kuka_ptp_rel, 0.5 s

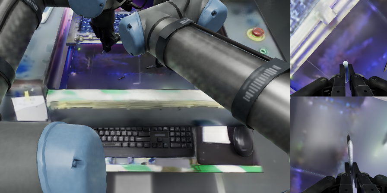R joints -73 -102 -94 -74 90 102, 580 -243 159, -1 0 -100, -100 -6 1, 7. L joints -108 -132 -49 -89 90 43, 695 -86 160, -1 1 -100, -88 -48 1, 7. Camera 141 -31 700, 50 -20 -84, -29 -95 5

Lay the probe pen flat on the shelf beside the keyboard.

R: PTP_REL {A1 5.42, A2 14.84, A3 -9.49, A4 -5.37, A5 0.20, A6 12.81}
R: GRIP(0.2)
L: PTP_REL {A1 4.16, A2 18.28, A3 -23.53, A4 7.14, A5 0.24, A6 17.14}
L: GRIP(0.1)
